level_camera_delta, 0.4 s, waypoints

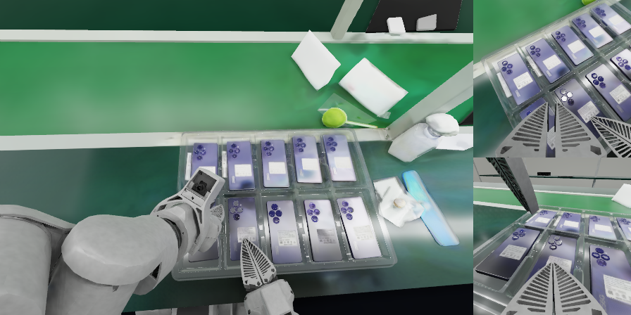R 51 584 20, -29 52 80, 94 -1 35, 0. L -30 503 99, 21 91 35, 86 -1 -51, 12. Camera 611, 4 91 42, 100 -5 0

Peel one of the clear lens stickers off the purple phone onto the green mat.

R501501499499500500500 L357566532501500501497
